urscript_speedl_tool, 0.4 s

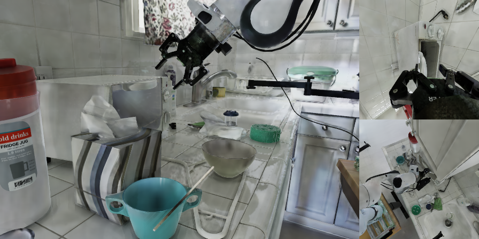R -35 46 674, -67 70 24, 67 71 -22, 68. Camera 257, 0 24 97, 100 -2 0

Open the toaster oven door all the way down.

speedl(in_tool([0.001, 0.001, 0.002, 0.00, 0.00, 0.00]), a=5)
rq_move(48)
